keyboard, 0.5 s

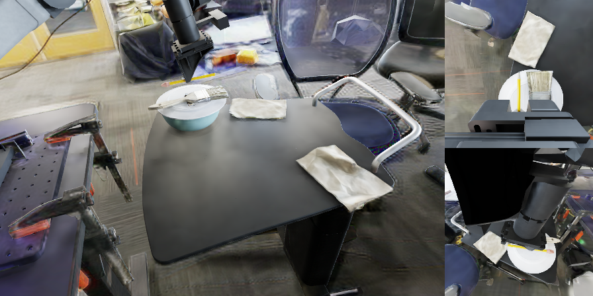R -120 302 694, 21 98 4, 28 -2 -96, 5. Camera 422, -5 62 78, 100 7 0

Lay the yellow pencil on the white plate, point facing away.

> f1 x5
